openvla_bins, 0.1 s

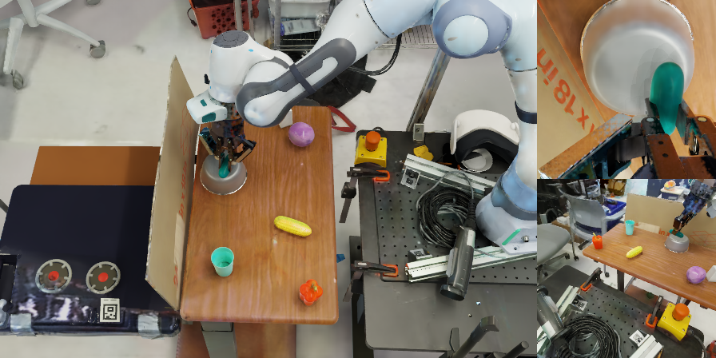R -101 -35 1394, -8 71 70, 94 28 -18, 20. Camera 1250, 0 -52 -85

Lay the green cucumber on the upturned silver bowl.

128 128 128 128 128 128 0
